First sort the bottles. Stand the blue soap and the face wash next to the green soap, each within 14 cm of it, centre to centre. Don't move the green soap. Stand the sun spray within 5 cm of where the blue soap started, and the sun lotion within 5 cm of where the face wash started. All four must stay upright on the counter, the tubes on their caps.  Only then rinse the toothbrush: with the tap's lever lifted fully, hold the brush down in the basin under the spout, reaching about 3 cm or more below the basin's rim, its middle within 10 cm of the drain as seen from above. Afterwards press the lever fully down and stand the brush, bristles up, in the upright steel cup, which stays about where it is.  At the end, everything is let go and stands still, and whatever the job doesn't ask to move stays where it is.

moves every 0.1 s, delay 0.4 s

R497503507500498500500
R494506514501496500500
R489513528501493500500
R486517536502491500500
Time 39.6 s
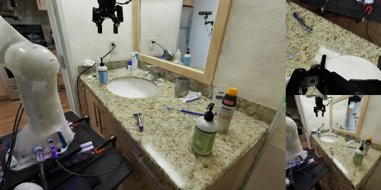C526 R463512422496599486413503550088e391451338

R482522548502489500500
R480523553503487500500
R479524556503485500500
R479524555503484500500
R479523554503484500500
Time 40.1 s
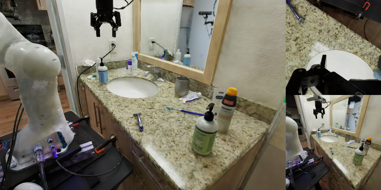C526 R457519437498599489407503536088e395448343

R478524555503484501500
R478523556503485501500
R479524556503485501500
R481522552503486501500
R483520548502488501500
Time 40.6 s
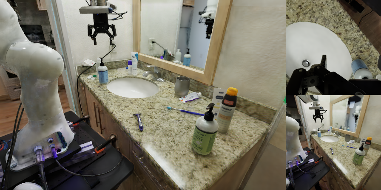C526 R446531463501600493400502510088e404445356

R486515539502490500500
R488513532501492500500
R493508520501495500500
R496505514501497500500
R498502507
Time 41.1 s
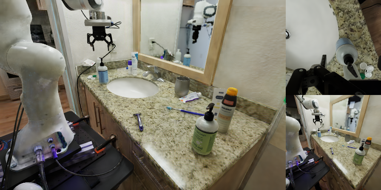C526 R435543490500600498401500484088e412445375

R498501502
hold
hold
hold
R501507502500493500486
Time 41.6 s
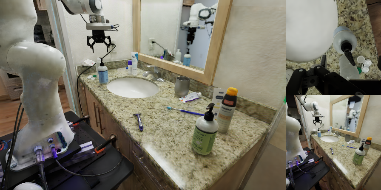C526 R432546498500600500403500477088e415446383

R501514503500486500486
R500525504500483501473
R500530504500482500483
R500531503500490500482
R500530501500498500491
R500521500
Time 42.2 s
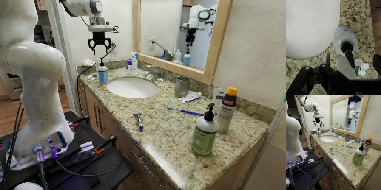C526 R432550499500600500407500463074e416447385

R500514501
R500504501501500500460
R500501500500500500460
R500499500500500500460
R500498499500500500460
